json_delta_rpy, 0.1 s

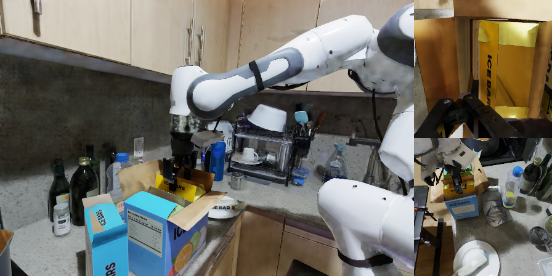R 483 31 227, 2 -2 -100, -12 99 -2, 69. Camera 90 469 478, 57 -81 -17, -81 -58 7

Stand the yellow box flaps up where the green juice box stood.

{"arm": {"grip": 0.77}}
